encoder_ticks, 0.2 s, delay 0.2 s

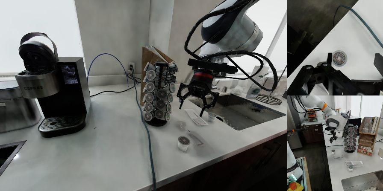R joints 10 2 -8 -135 36 122 42, 455 122 184, -16 49 -86, 91 42 7, 72. Camera 266 485 412, 74 -53 -41, -57 -82 4
2162,2067,1959,515,2453,3442,2529,72

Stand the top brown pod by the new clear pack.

2158,2077,1959,522,2442,3424,2542,72
